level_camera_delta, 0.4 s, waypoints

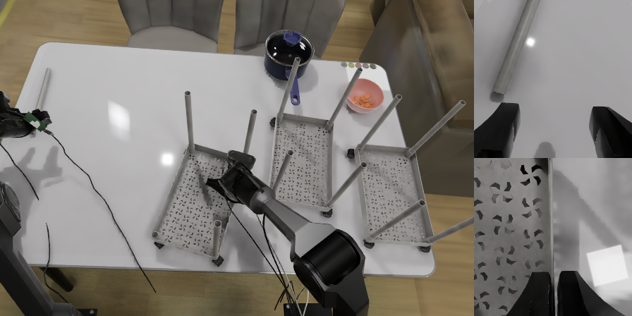R 65 857 357, 6 97 23, 96 0 -28, 2. L -499 845 545, 7 81 59, 91 -29 28, 47. Camera 919, 7 88 48, 100 -8 0

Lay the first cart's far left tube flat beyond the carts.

R503505497497500497498 L606459480480471452504
